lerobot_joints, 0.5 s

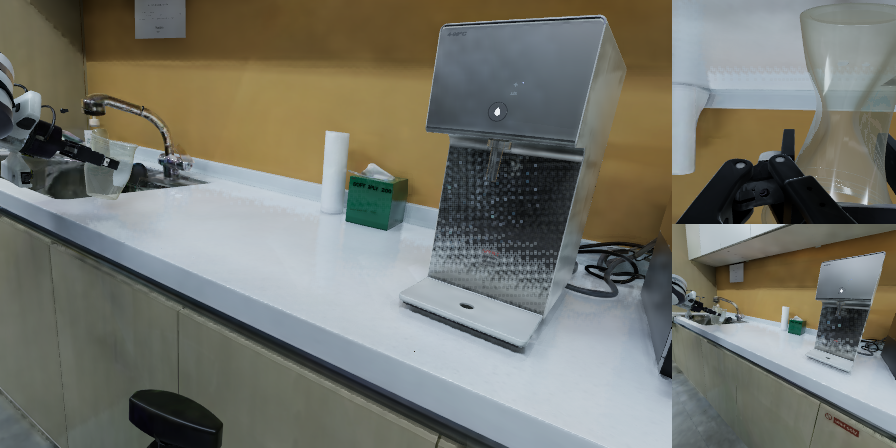R joints 55 28 -5 -112 -98 128 136, 562 443 104, 92 -13 -37, 14 99 0, 54. Camera 58 -500 268, 82 51 -27, 55 -83 9
{"j1.pos": 55.0, "j2.pos": 27.5, "j3.pos": -4.5, "j4.pos": -112.4, "j5.pos": -98.2, "j6.pos": 128.1, "j7.pos": 136.3, "grip.pos": 64}

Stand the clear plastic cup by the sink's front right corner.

{"j1.pos": 55.3, "j2.pos": 32.6, "j3.pos": -4.8, "j4.pos": -110.8, "j5.pos": -100.6, "j6.pos": 127.8, "j7.pos": 141.0, "grip.pos": 100}
